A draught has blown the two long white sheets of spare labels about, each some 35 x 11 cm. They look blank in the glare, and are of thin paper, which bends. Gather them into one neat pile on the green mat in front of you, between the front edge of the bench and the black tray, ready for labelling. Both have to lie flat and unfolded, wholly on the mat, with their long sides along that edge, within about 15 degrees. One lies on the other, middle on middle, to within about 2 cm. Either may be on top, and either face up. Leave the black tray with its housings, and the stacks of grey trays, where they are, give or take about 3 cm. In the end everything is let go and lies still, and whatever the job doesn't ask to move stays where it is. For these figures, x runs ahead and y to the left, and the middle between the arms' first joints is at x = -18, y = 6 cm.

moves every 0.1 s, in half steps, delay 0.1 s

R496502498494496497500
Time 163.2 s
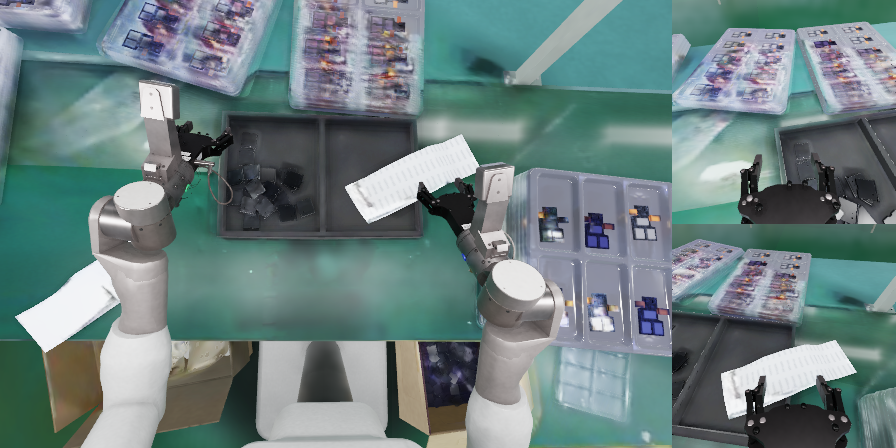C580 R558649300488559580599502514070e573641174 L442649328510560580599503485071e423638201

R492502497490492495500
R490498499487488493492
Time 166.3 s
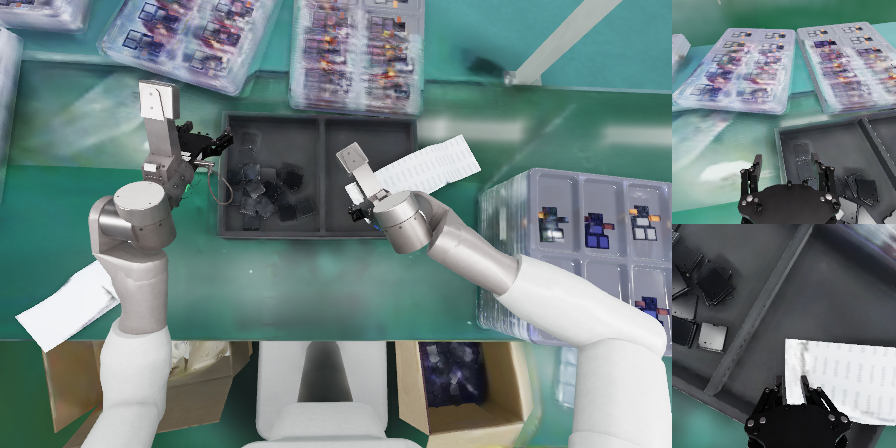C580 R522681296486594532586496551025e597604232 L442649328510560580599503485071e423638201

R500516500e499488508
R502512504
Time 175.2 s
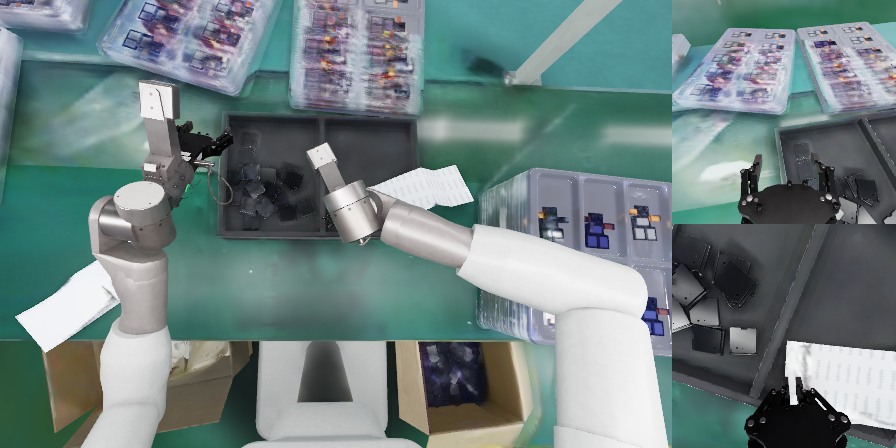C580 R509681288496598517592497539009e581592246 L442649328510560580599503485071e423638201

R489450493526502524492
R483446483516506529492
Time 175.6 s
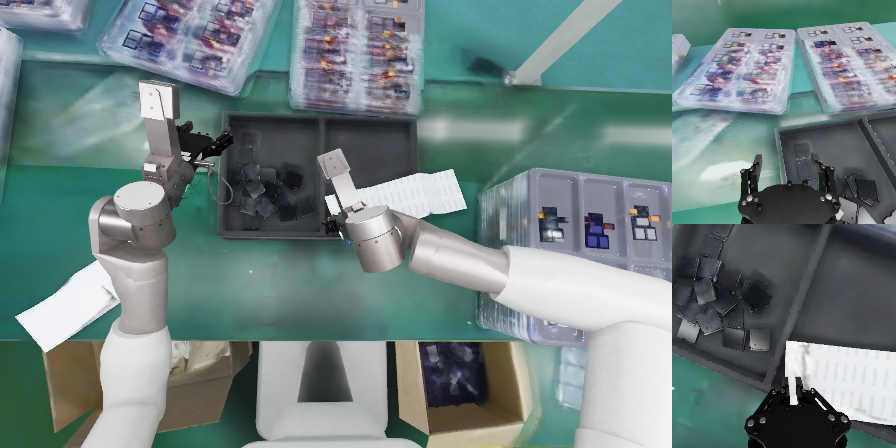C580 R506672286479593529593509536009e593592241 L442649328510560580599503485071e423638201

R467462463493510539492
R464474451493510531492e531530465
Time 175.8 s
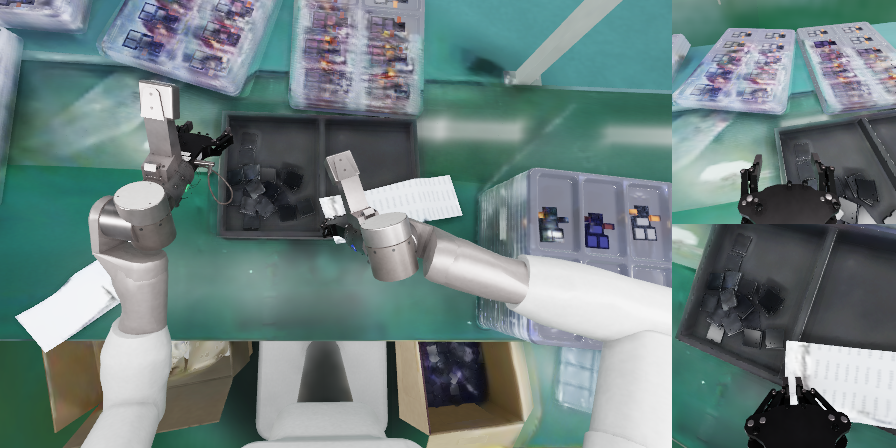C580 R503667282467590529592522533009e598593237 L442649328510560580599503485071e423638201

R463482443494510525492e517536468
R458498429496512518492
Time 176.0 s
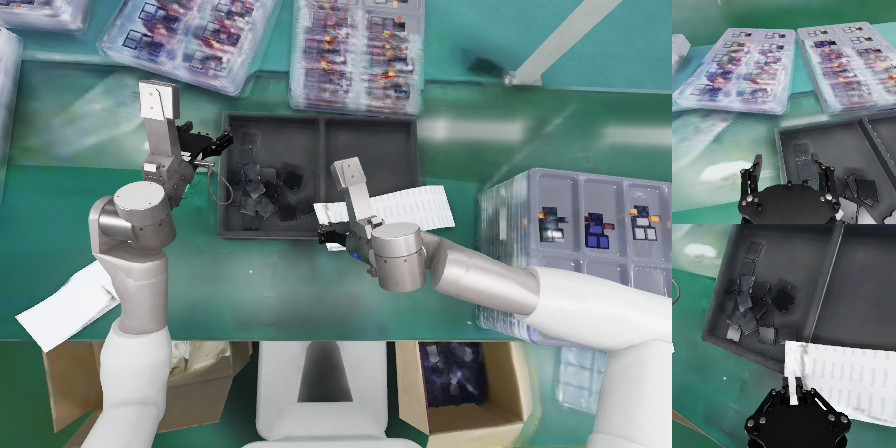C580 R499665278459587529590533529009e601596234 L442649328510560580599503485071e423638201

R460508425497512512492
R451516422495510510492
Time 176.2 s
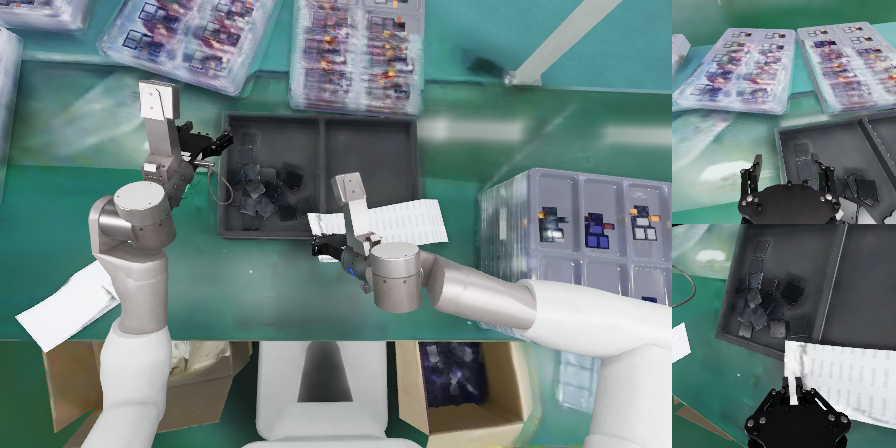C580 R495665272456585530590538523009e601599232 L442649328510560580599503485071e423638201

R447520424497510510492
R442526435499510506492
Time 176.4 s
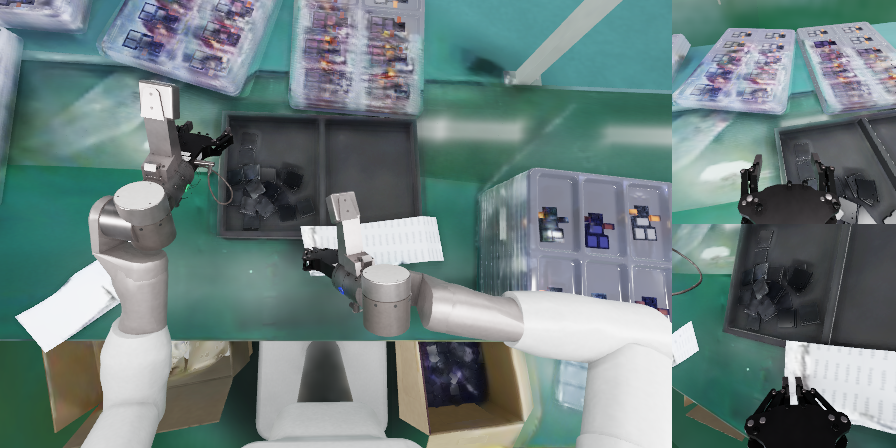C580 R491666265455583532589541519009e599603231 L442649328510560580599503485071e423638201

R439532439496510500492e438558499
R432536452498510498492e422556503
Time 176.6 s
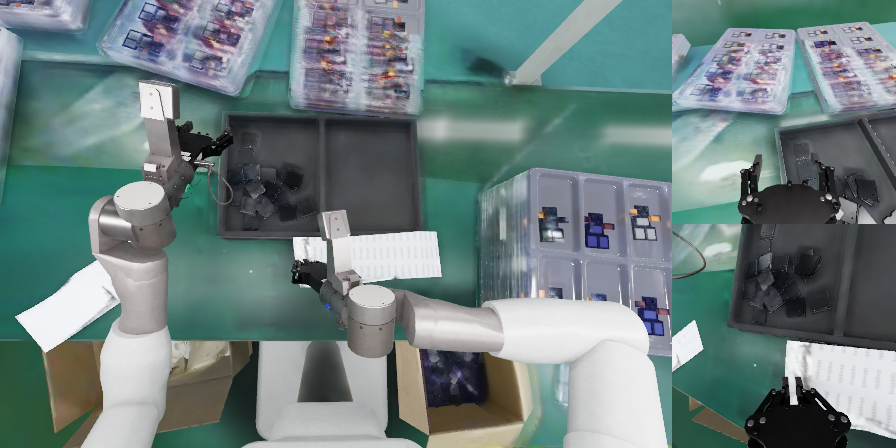C580 R485669259455583534589542515009e594608231 L442649328510560580599503485071e423638201

R428540458498510498492
R427540468498506494492
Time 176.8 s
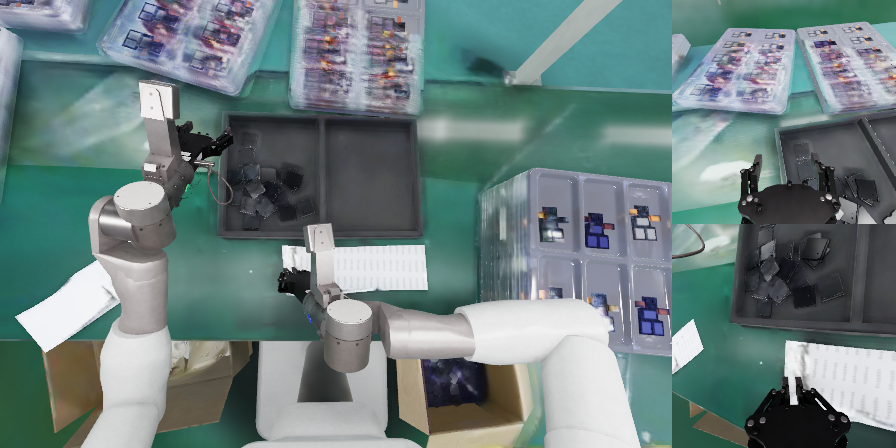C580 R478673255457583536590542511009e586614231 L442649328510560580599503485071e423638201

R426538478499504494492
R435530489501502494492
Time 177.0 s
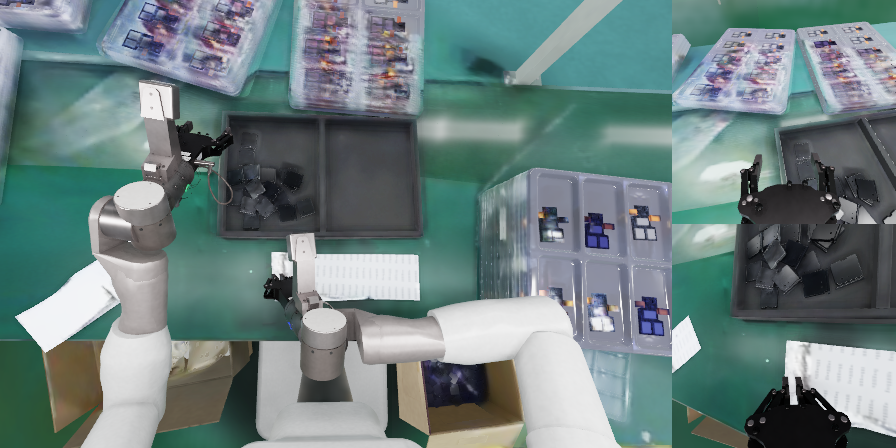C580 R471677252460584536591540508009e577618232 L442649328510560580599503485071e423638201

R445526493499500494492
R458516500
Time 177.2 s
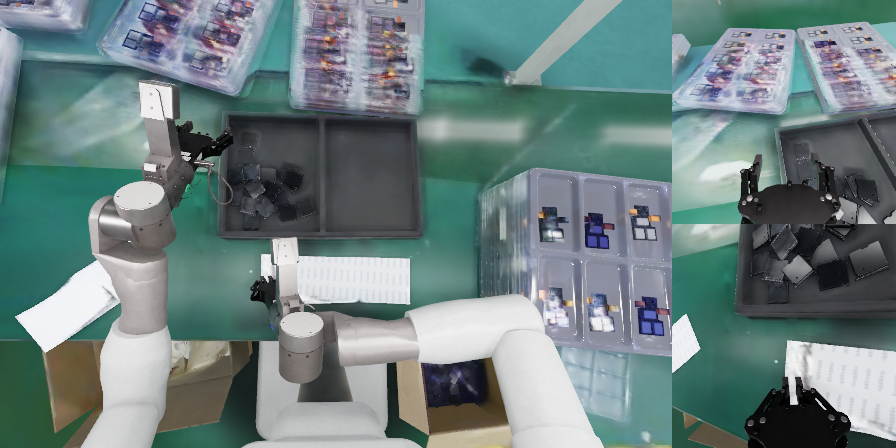C580 R465680251462585536592537508009e569620232 L442649328510560580599503485071e423638201

R470512501500500496492
R486506499e479492510
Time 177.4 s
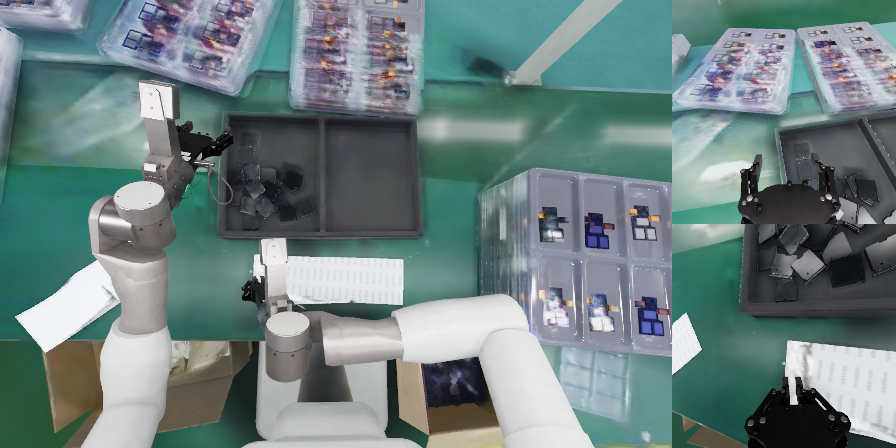C580 R461682251463586536593536508009e565620232 L442649328510560580599503485071e423638201

R494500499e493490509
R500498504
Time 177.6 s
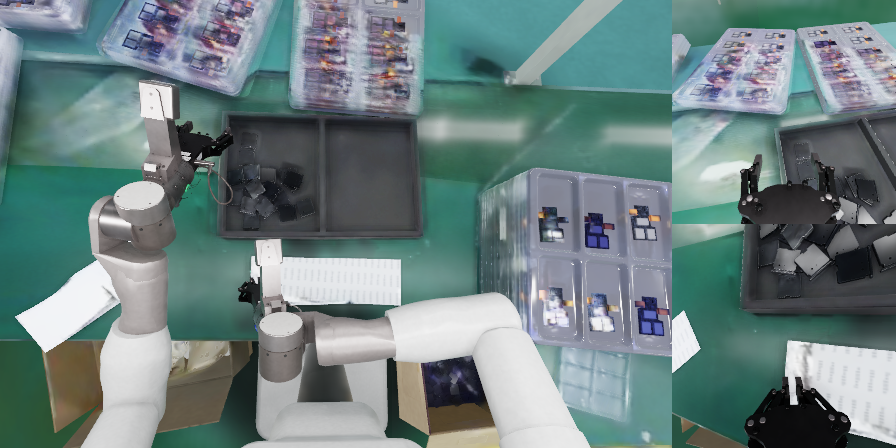C580 R460683251464586536593535508009e562620233 L442649328510560580599503485071e423638201

hold
hold
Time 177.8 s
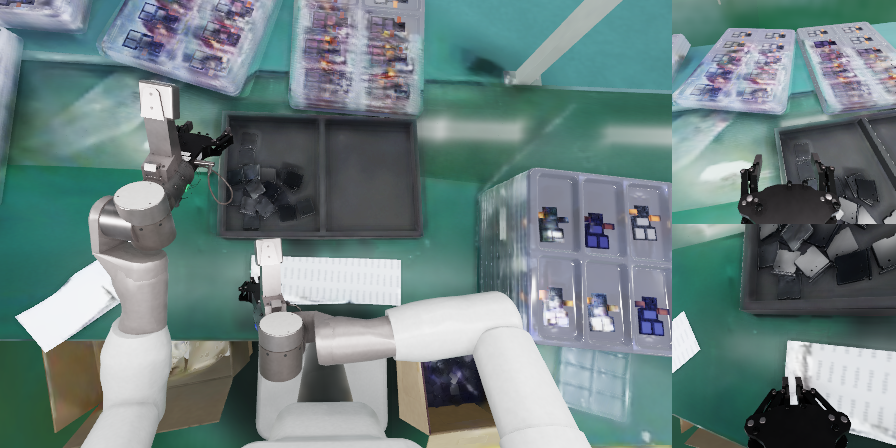C580 R460683251464586536593535508009e562619233 L442649328510560580599503485071e423638201

hold
R500498502500500502514
R500498500500500502514
R500498500500500500511
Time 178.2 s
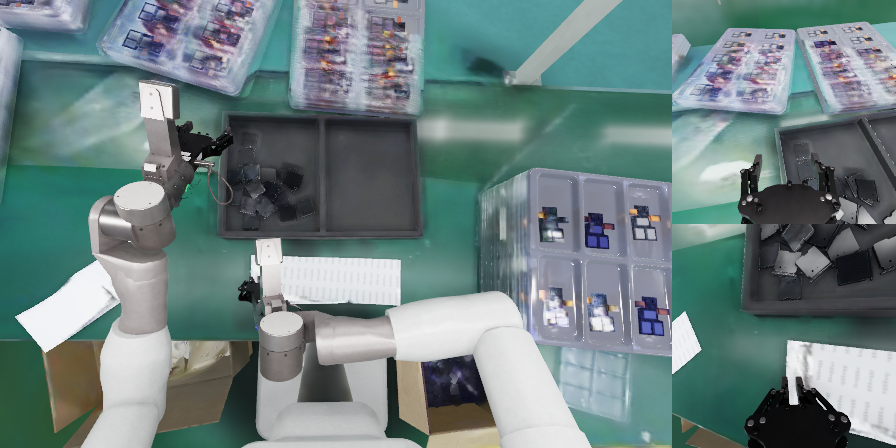C580 R460682251464586536593536508015e563619233 L442649328510560580599503485071e423638201

R500496500
R502478504e502478518 L491504489492498501500
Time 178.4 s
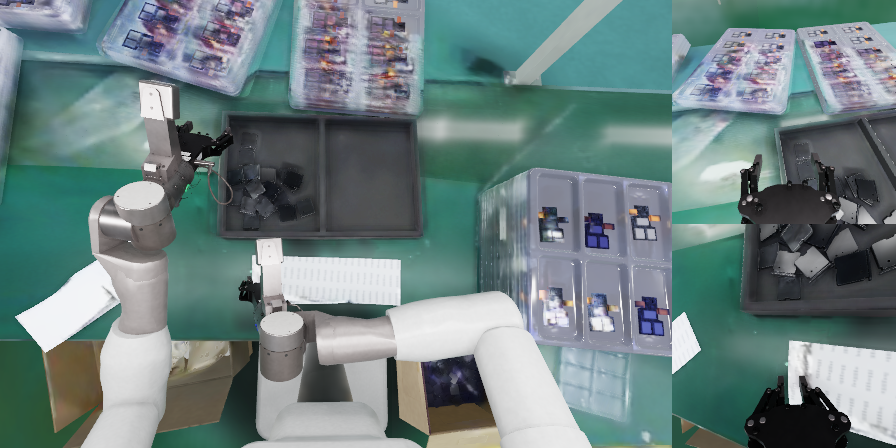C580 R460682251464586536593536508021e563619234 L442649328510560580599503485071e423638201

R504458506e504470526 L484508477486496499500
R528430524 L480504474484494499493
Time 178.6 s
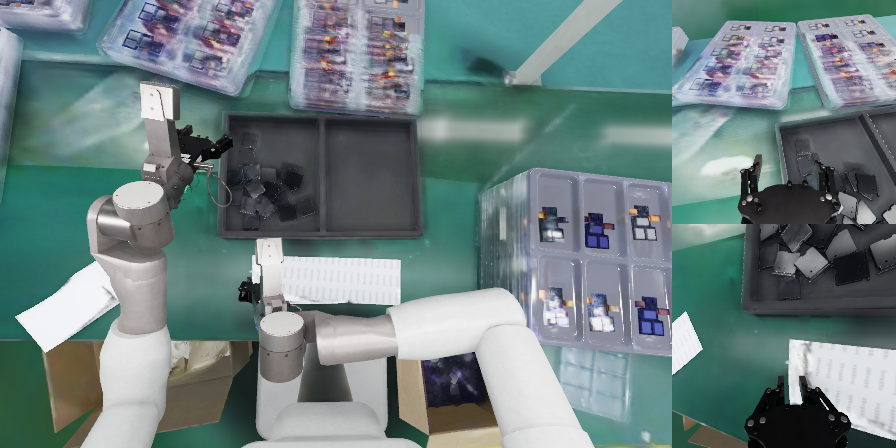C580 R460680251464586536593536507021e563617235 L441651326509563577599503486071e422637201

R549416534502500498500 L477504470482492500493
R583424555506502496515 L465506465478492506491
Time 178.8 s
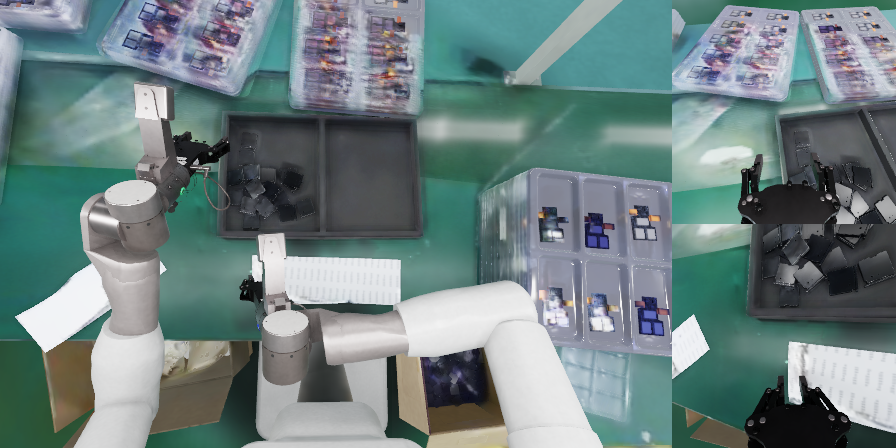C580 R464673253465587535593535508021e567613238 L440652323509568573599499488067e419636202

R608436565506502498515 L462510459474492506494e407442520
R626448570506504496519e615428504 L454514450468490505491e415438521
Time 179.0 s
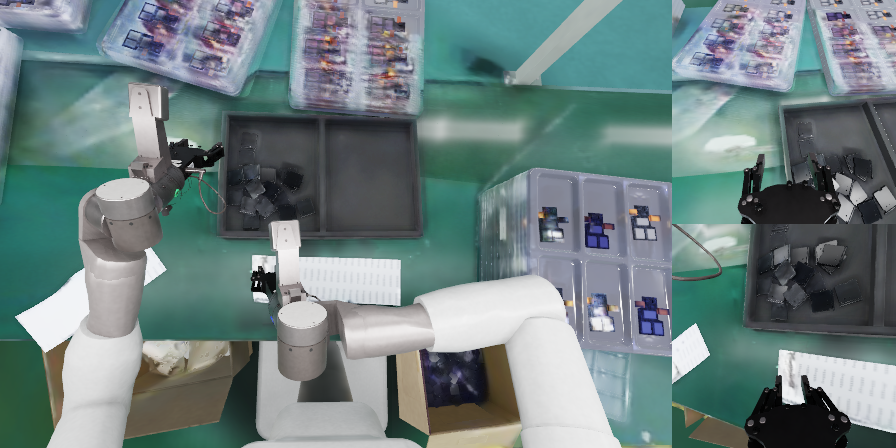C580 R473666258466587537594533508030e575609240 L437653319507573568600499491061e410631203

R624446572505504494512e610424495 L447518442462488505493e432442522
R626448572507502491517 L436522431456484506487e444446523
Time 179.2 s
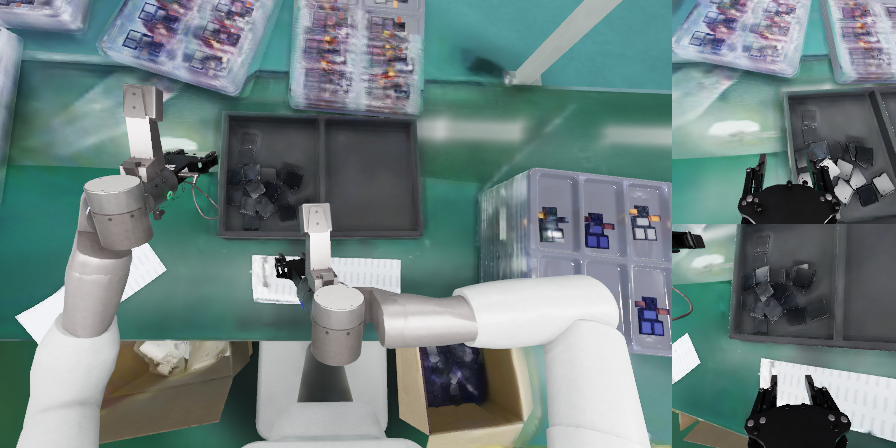C580 R486661265468587538595531508041e586602239 L434655314505580559600498494056e403626205

R626452572507504493512 L431524423450484504490e408392528
R632460567505506494511 L424532412454474502486
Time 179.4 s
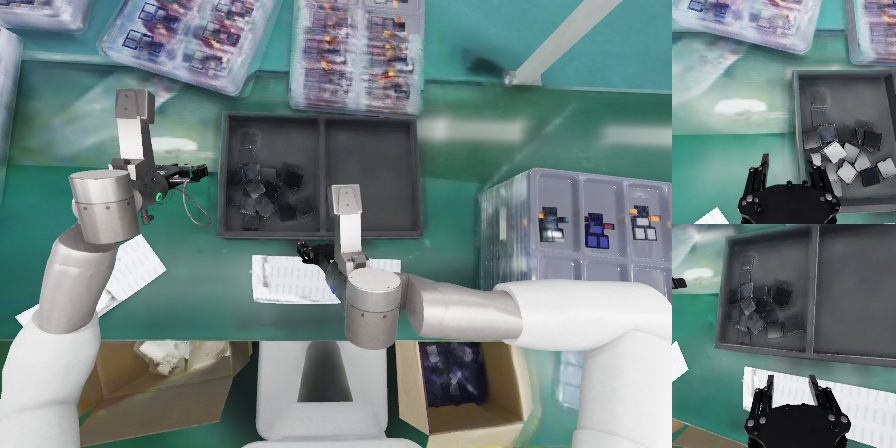C580 R499656271471587539596528508051e597596237 L430657307503589546600497499048e396619207

R632464567505506492506 L402536406459462510490e403362498
R634470567505506490507 L408544407479450510488e435408469
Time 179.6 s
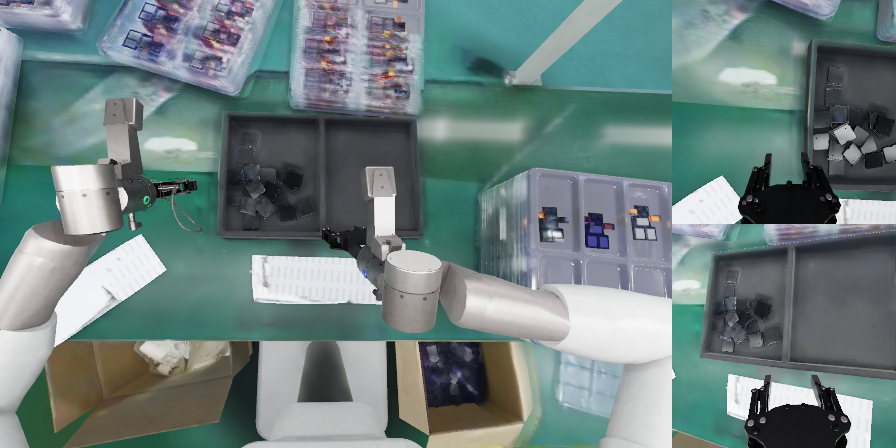C580 R512653278474587541596525508057e606590232 L423661297500595531599497511040e387607208

R636474567505508492505 L416546413495442508492
R632478565505508492507 L436554407496448504490
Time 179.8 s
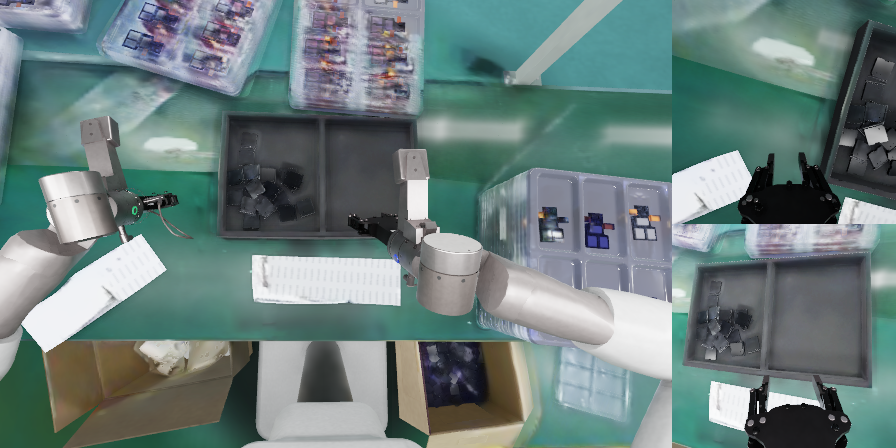C580 R525650284477588542597522507061e613586226 L413665289491596525595501531033e380599205

R625480560505508492505 L440556409496452504493
R605482549505506492505 L449548424496468502500
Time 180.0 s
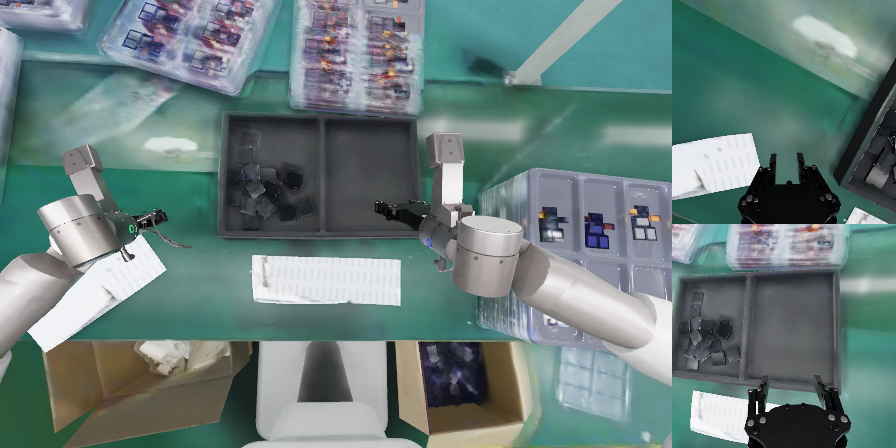C580 R538648290481588544598519505064e618583220 L407671280485596522587502549027e377596199

R588484541503506494500e521498466 L458542435496484502500e479454466
R559488529504504496500e512504477 L468528455498492502500e484460477
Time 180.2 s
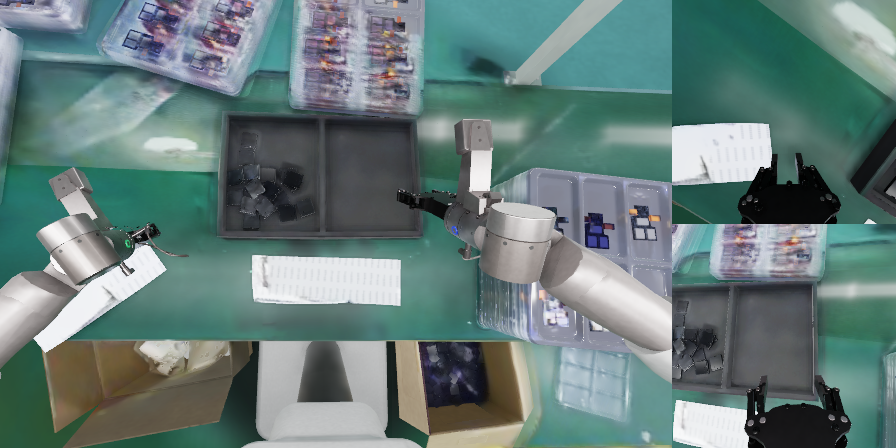C580 R548647295484587546599516504067e621581216 L402675273483596520582503558025e375592194

R542496519 L477520466498496500500
R519500506 L491510483
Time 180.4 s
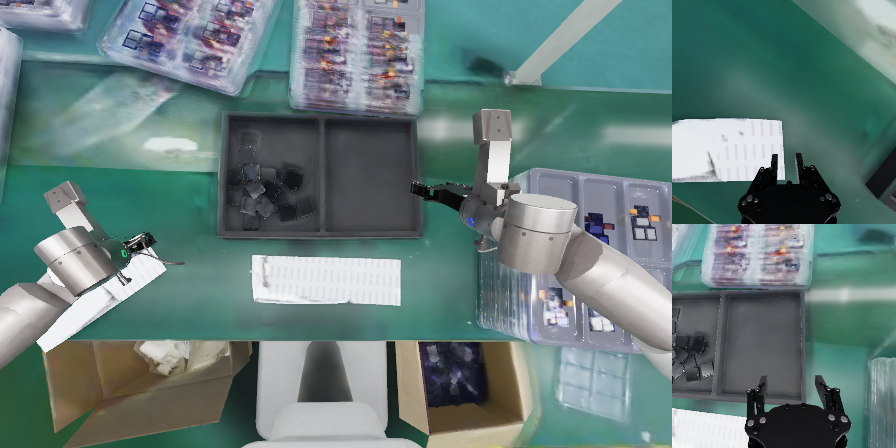C580 R553645298486587547599514503067e622581214 L399678269482596519580503560025e374589192

R510500503 L497504490
hold
